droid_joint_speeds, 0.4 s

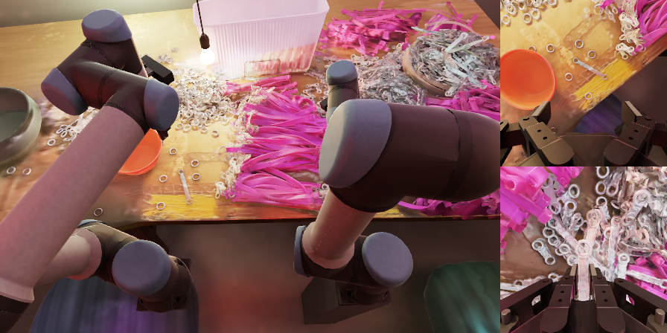R joints -191 -87 129 -132 -111 -38, 415 -318 113, -7 -35 -93, 46 -84 28, 13. L joints -205 -116 116 -90 -90 18, 331 272 316, -1 0 -100, -67 -74 1, 85. Camera -172 20 942, 51 0 -86, -3 -100 -2

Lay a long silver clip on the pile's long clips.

[-0.25, -0.52, 0.44, 0.07, 0.40, -1.00, 1.00, 0.00, 0.00, 0.00, 0.00, 0.00, 0.00, 0.00]
